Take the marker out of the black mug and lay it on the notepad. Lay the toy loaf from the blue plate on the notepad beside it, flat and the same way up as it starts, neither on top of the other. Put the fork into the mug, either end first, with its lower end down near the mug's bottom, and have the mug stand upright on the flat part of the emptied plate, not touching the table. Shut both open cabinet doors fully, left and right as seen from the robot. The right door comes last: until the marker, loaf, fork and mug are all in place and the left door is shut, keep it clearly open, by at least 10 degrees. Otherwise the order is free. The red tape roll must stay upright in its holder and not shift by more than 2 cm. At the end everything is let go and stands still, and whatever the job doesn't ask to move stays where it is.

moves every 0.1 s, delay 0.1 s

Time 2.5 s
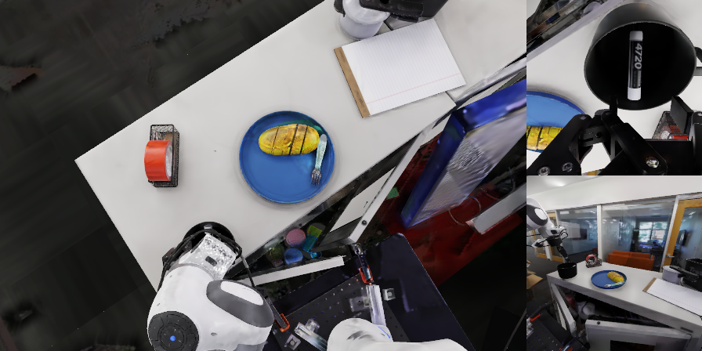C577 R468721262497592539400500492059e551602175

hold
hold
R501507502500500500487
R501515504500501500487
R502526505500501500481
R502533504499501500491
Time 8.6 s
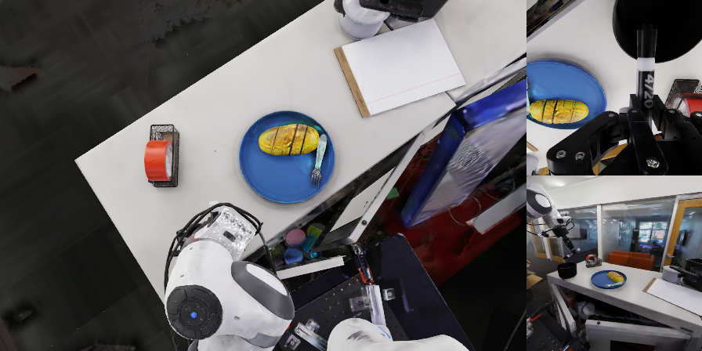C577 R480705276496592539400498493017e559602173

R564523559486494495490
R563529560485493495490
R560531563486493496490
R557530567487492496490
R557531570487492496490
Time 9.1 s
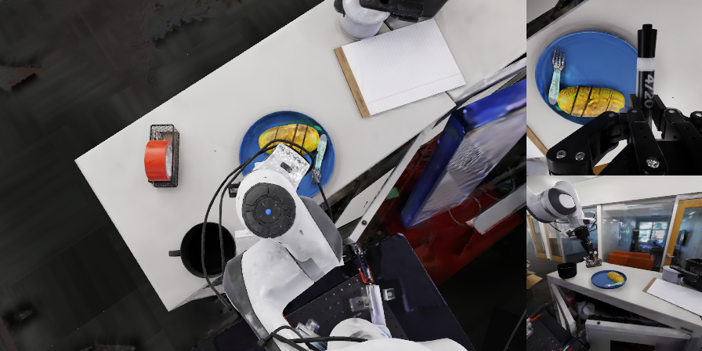C577 R501709295497596529401500489017e559599183

R558532572487492496490
R559534573487492496490
R561535572487493496490
R561536570486493496490
R562536568485493496490
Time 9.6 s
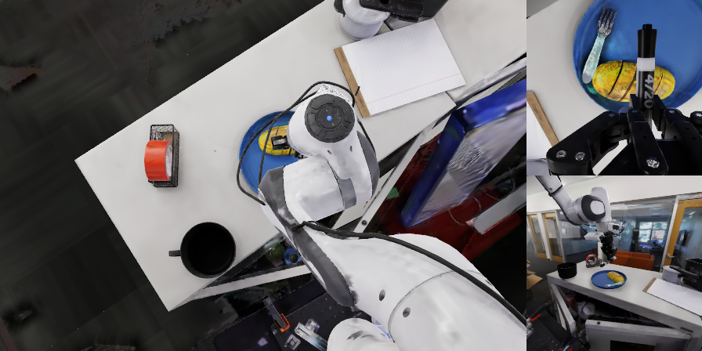C577 R523715320497598520402501483017e556598206

R561536568485492496490
R561536568485493497490
R561537568484493498490
R560538566484493498490
R559538565485493498490
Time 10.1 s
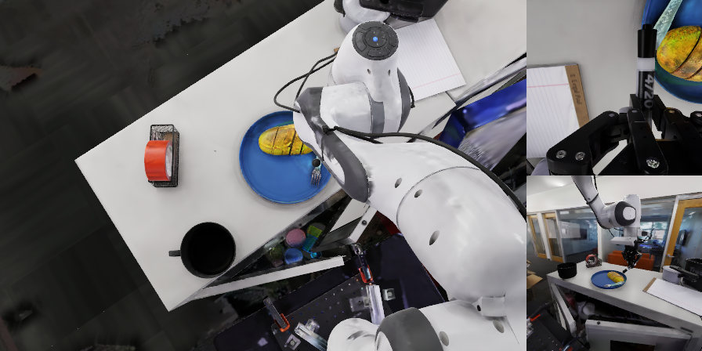C577 R545722344501600510403503477017e555604230

R555539562486493499490
R552540558486493499490
R549542554486494500490
R547543551487494500490
R539547542488494500490
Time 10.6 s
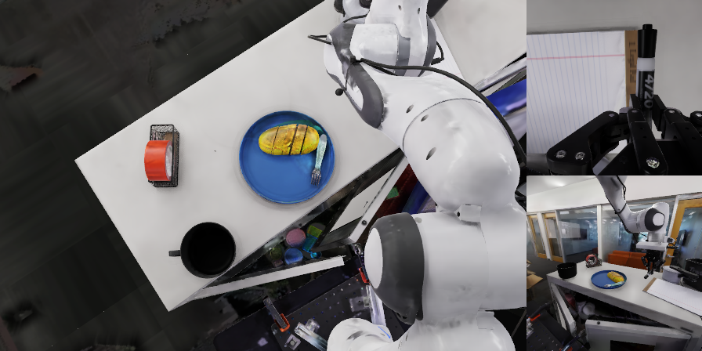C577 R565729367504600499404503472017e558620254

R533551534489495500490
R521551520491496501490
R513549510492496501490
R508541501493497501490
R506533497494497501490
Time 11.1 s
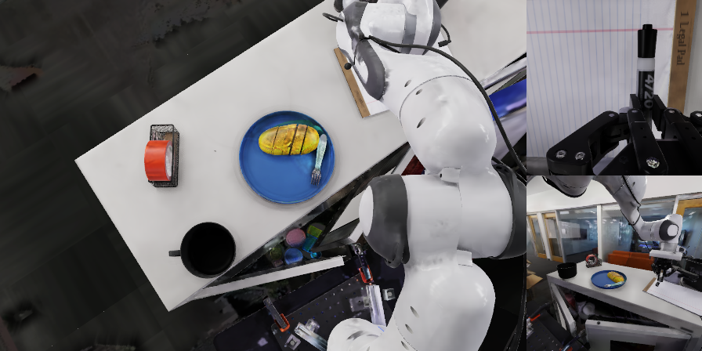C577 R572740377504600495405503470017e561633266

R506525495494497501490
R506522494494497501490
R506520493495497501490
R506521492494497501490
R506521491494497501525
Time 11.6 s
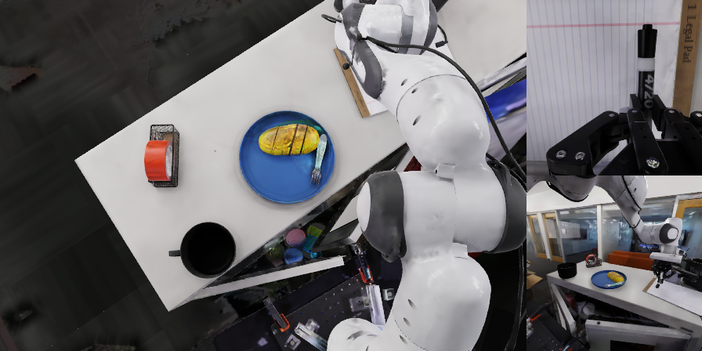C577 R572742378505600495405503470017e561635268

R506521491494497501525
R506521491494497501525
R506521491494497501517
R505519493495498501508
R504513496497499501500
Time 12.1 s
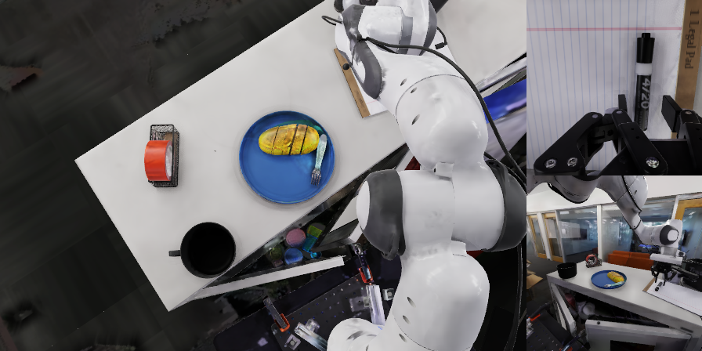C577 R573745376504600492405501468042e561636268

R502506498
hold
R500497500
R500497499
hold
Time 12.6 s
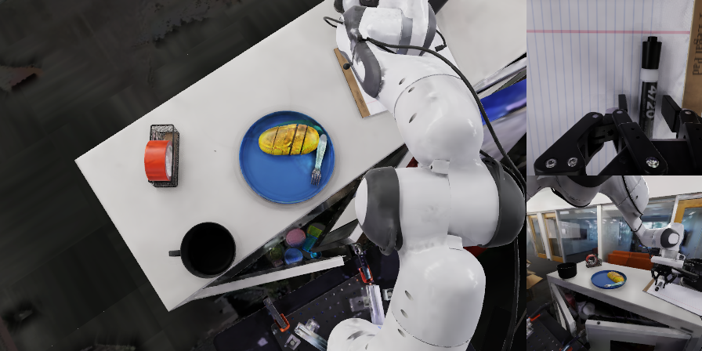C577 R574748376504599490405500467042e561638270

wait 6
R499490498
R499482498
R491468492500495500500
R483457485500490501500
R464458470500479501511
R448464455501470502511
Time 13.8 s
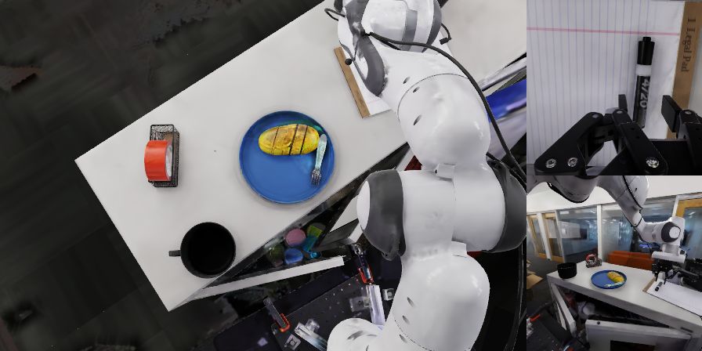C577 R572739375503600491407499463043e560634267

R439475444501463501516
R438485440502459500507
R440492439504458500514
R443497440505457500507
R445498441505457501514
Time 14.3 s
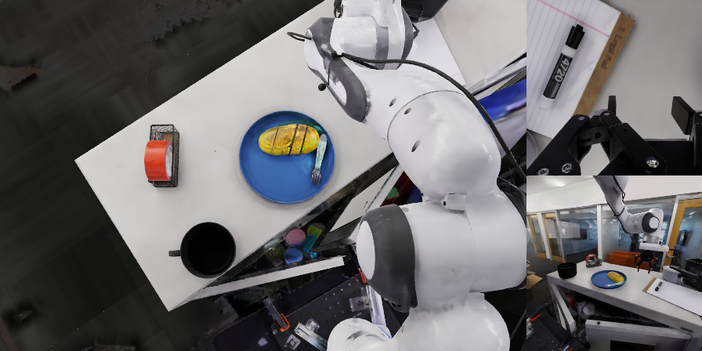C577 R548731359501600492433495426064e556619254

R446498442505457501507
R446497445506458501512
R447496447506459501506
R454496454506464500510
R460495461506469500505
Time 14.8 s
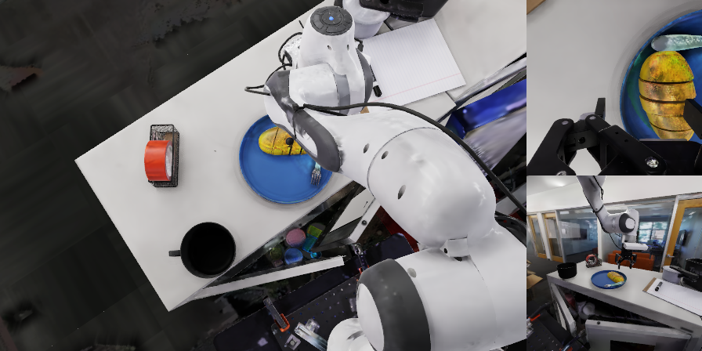C577 R525731339500600494479494402082e552609241

R473496473506477500505
R483496482506483500500
R492497492505489500500
R497498498505494500500
R499498502504496500500
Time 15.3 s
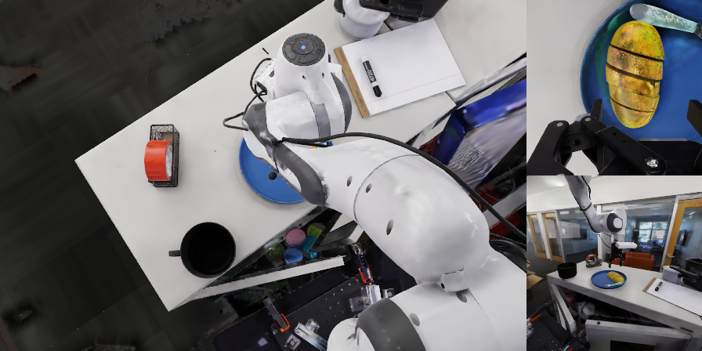C577 R516730329500600496503496400087e551606234

R499498503504497500500
R499498503504498500500
R499498503504498500500
R499498502503499499500
R500498501
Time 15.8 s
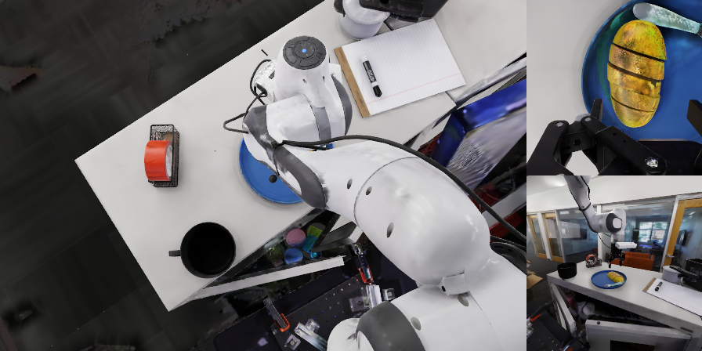C577 R515730330499600499505499400087e551605233

hold
hold
hold
hold
hold
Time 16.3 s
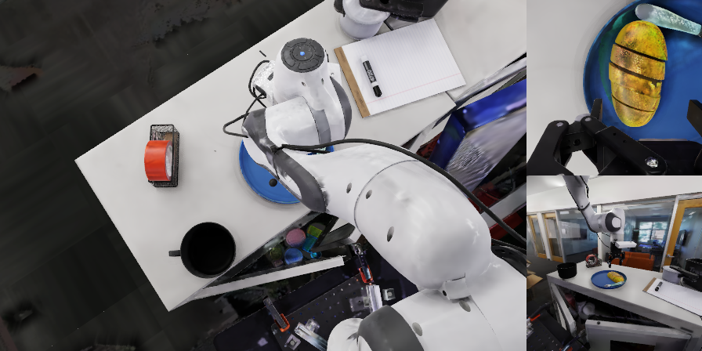C577 R515730330500600500507500400087e551605232

R502509500
R504517500500502500500
R504529500
R505537502
R504539503
R504532504
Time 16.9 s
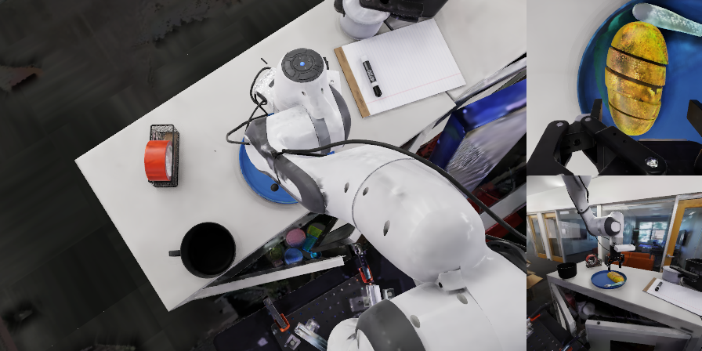C577 R516736329500600500506500400087e551606234

R503527505
R503522506
R503520506
R503518505
R503517505
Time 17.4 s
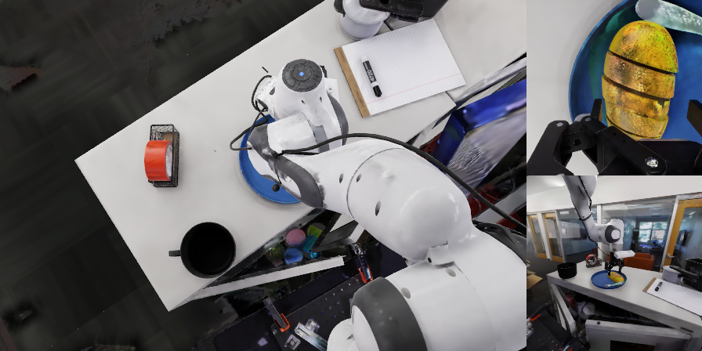C577 R516744329500600500506500400087e550609239

R502516505
R502516505
R502516504
R503514504
R503511504
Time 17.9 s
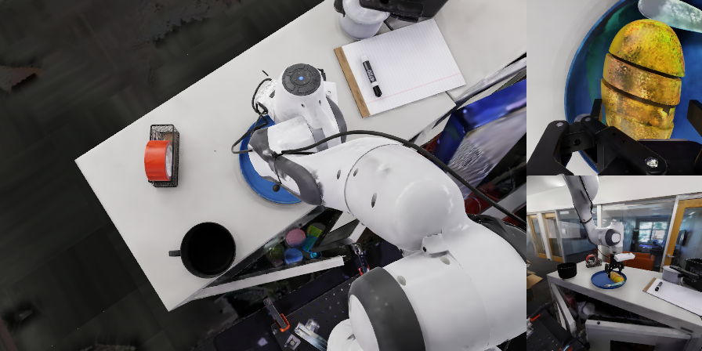C577 R516748329500600500506500400087e550610241

R503508504
R502506505
R502506505
R502505504
R500504504
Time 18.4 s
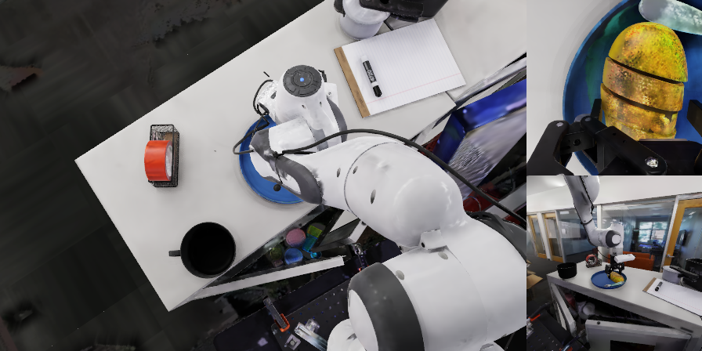C577 R517749329500600500505500400087e550611242

R498502504
R497500504
R498499503
hold
hold
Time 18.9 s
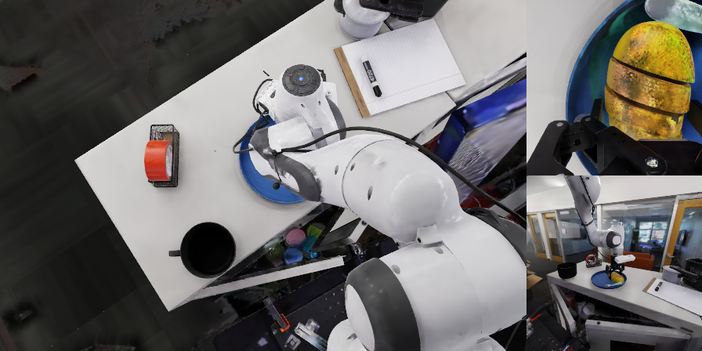C577 R517750330500600500505500400087e549611243

hold
R501500498
R501500498
R501500498
R501500498
R501500498
R501500498
R501500498
R501500498500501500460
R500500499500501500460
R500499499500501500460
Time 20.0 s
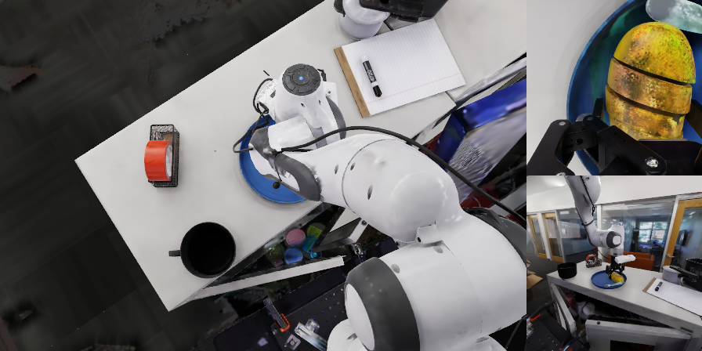C577 R517750330500600500505500400081e549611244

R500500499500501500460
R500501499500500500460
R500501499500500500460
R500501499500500500460
hold
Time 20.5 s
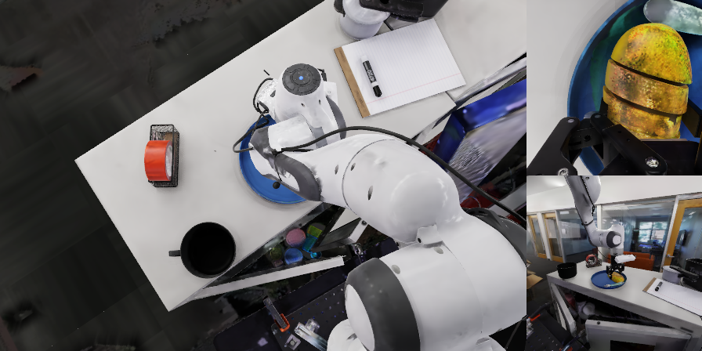C577 R517750330500600500504500400075e550611243

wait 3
R500492499
R500484499
R508469504500503500490
R515455509500507500490
R535450524500516501490
R551451536501523501490
R564463546500529502490
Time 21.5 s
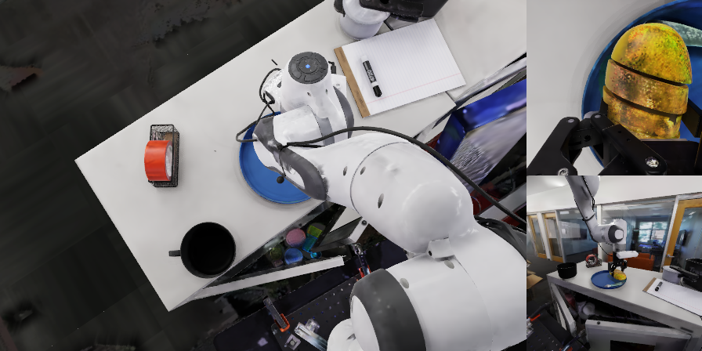C577 R523742333502600500495500400075e551609240

R568474550500532502490
R567485552500534503490
R564492555500535503490
R562496557500535503490
R562498559500535503490
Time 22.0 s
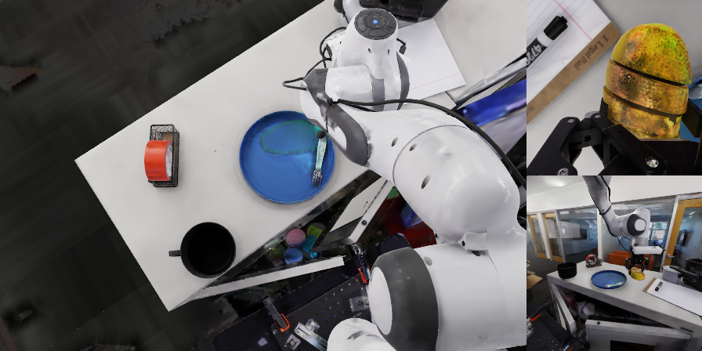C577 R551733349503600501456502410075e557611244

R563498561500535504490
R564498562500535504490
R563501562500535504490
R562504562500534503490
R557513560500531503490
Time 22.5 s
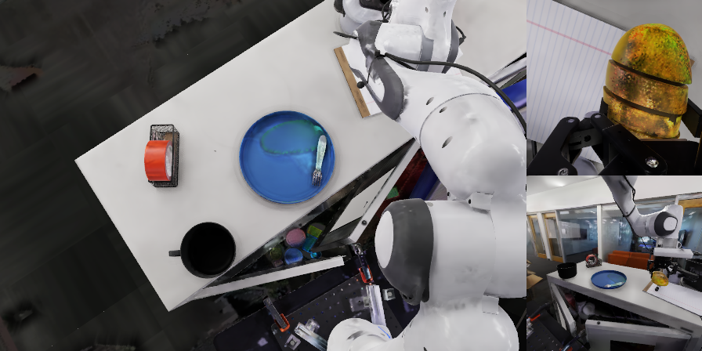C577 R578733366503600500421502439075e562621256

R553520558501528503490
R537530547501520503490
R524537538501514503490
R510535527501508503490
R501530519501504503490
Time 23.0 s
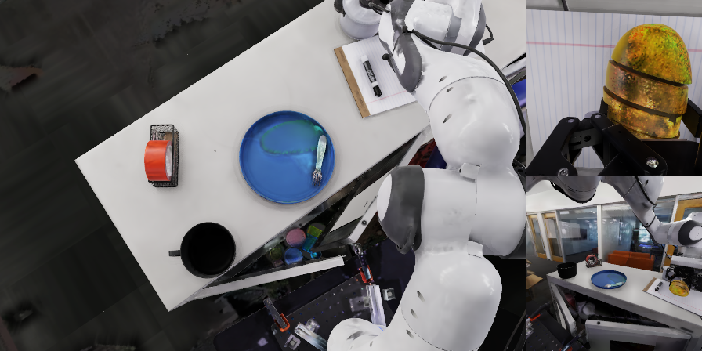C577 R597742379503600499406502465075e568637268

R497518515501502503490
R497509513502501503490
R497502513503500503490
R497500511503500503490
R497500510502500503490
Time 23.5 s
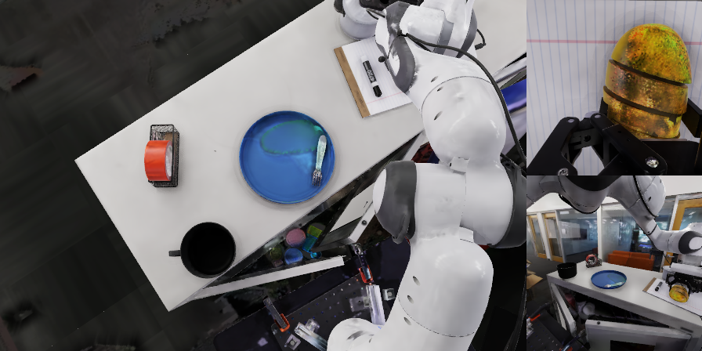C577 R597749381503600498406502467075e569644272

R497500510502500503490
R497500510502500503514
R497501509502500503513
R498500507502500503513
R499500505501500502508
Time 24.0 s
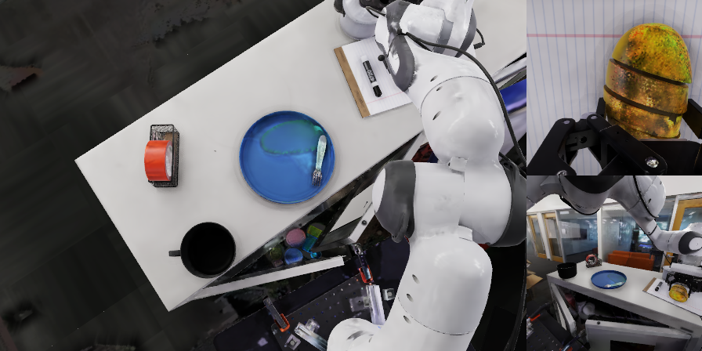C577 R597749383502600499405501468084e569645272

R500500502
hold
hold
hold
hold
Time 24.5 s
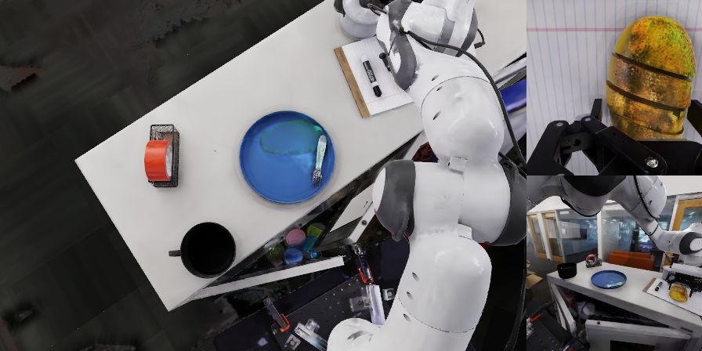C577 R597750384501600500405501468088e569646273

hold
hold
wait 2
R499492499
R499484499
R497468497
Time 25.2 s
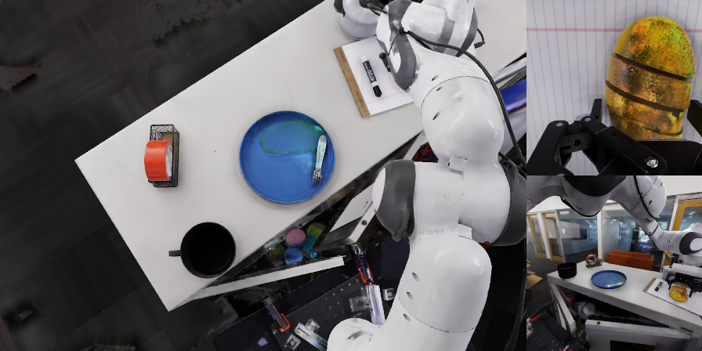C577 R597749384501600499405500467088e569645272

R495454494
R481451478497504500494
R468453463494508500494
R452467445492512499489
R442479433490515498494
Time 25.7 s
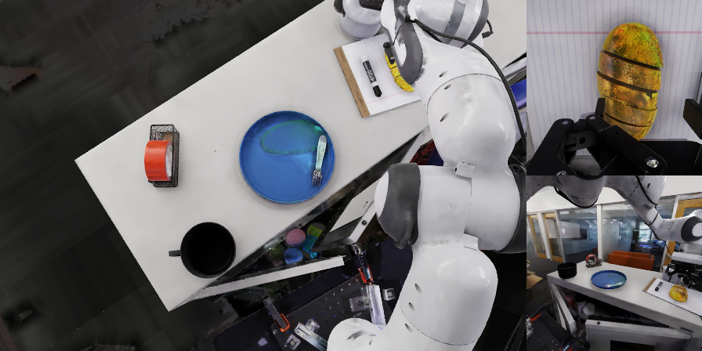C577 R592736381499600497405498470081e567638269

R439490423489517497489
R442495418488517496494
R446498416488518495488
R449498416489518494494
R451498417489518494489
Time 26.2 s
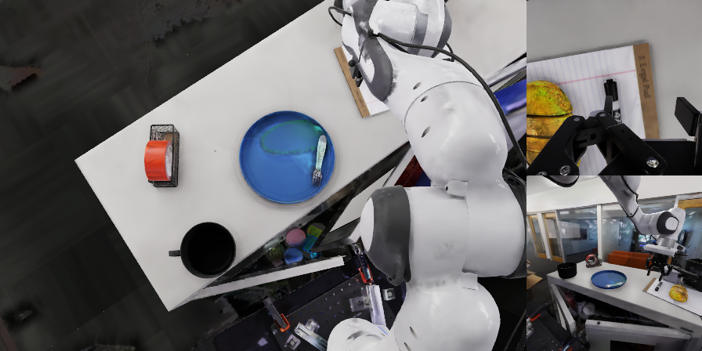C577 R567734360496599483401494487065e558624259

R451498418490517494494
R453497421490517494488
R453497424491517495493
R459497433493515496491
R465497442494514497500
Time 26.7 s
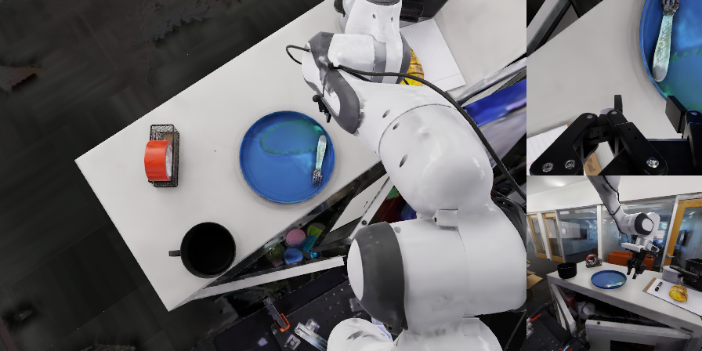C577 R546735336496595470400497505050e552615249

R476496455496512497500
R485496466497510498500
R494496477499507498500
R499496484500506498500
R501496488500505498500
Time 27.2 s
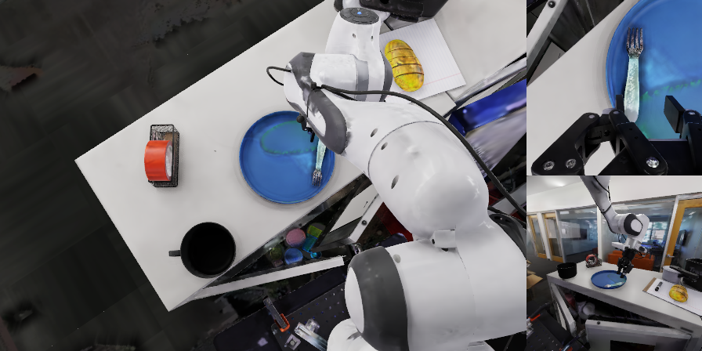C577 R537735324494594466401499513047e550611243

R501496490500504498500
R501497491501504498500
R501497491501504498500
R501497493501503498500
R501497496
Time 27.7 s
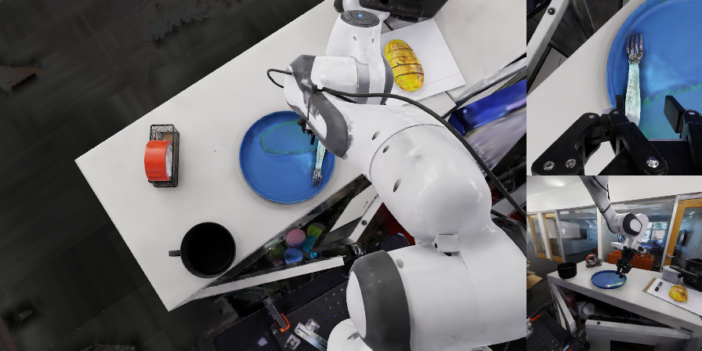C577 R537734322494593465401499515047e550610242

hold
R502501501
R503503503
R503503504
R503502503
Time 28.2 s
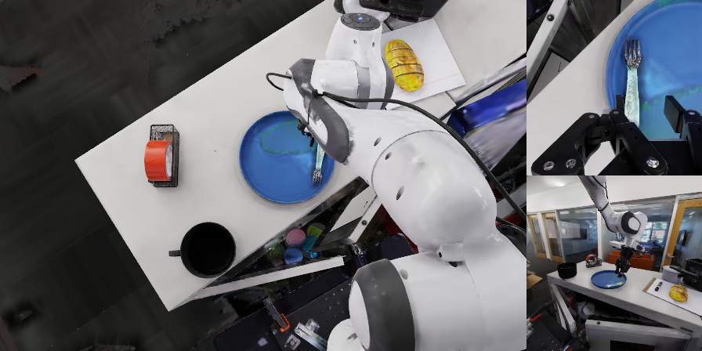C577 R536733321494594466401500517047e551609240

R502502503
R502502502
R501501502
R501501502
R500501502
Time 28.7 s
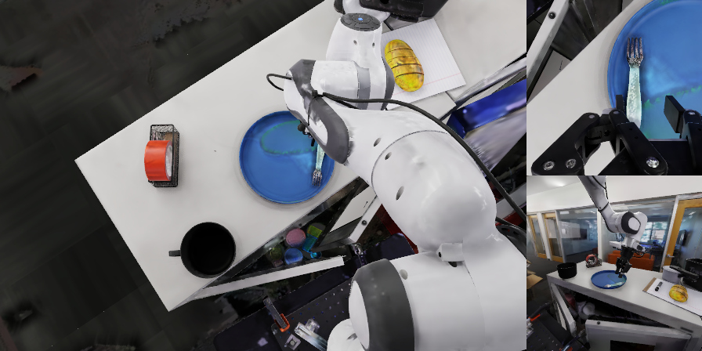C577 R537733321495594466401500517047e551609240

R500501502
R500507499499500500487
R500513496499500500487
R499521492500500500481
R499525490500500501491
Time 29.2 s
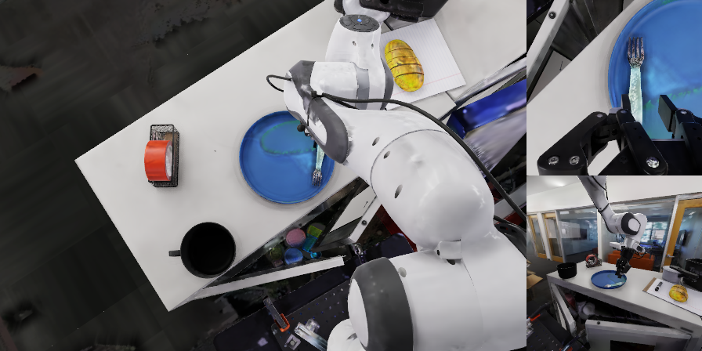C577 R537735321495594466401501517035e550610241

R498525488500500501492
R498519490
R497515492
R496512493
R496510494
